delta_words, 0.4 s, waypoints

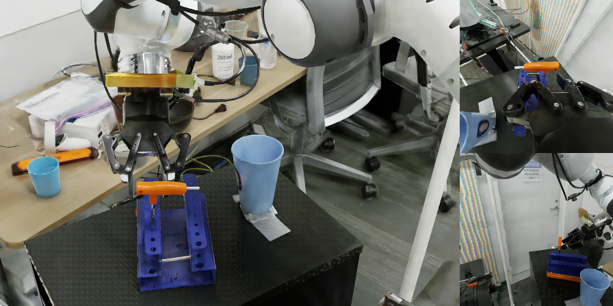R -126 585 719, 7 62 -78, -99 -6 -13, 48. Camera 727, 0 58 82, 100 0 0

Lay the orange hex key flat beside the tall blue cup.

R right 7 down 9 near 19 tipaway 1 tipleft 1 open 1
